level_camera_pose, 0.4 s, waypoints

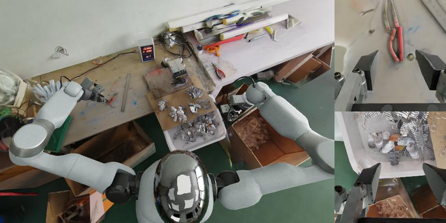R 347 974 353, -25 97 -4, -14 0 99, 56. L -409 1022 495, 25 92 30, 76 1 -65, 50. Camera 1090, 1 93 37, 100 -1 0
R587743338475597496486500599056 L398755374525592530576501435050

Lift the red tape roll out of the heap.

R587744338474597496486500599057 L397749372527591531574501433055
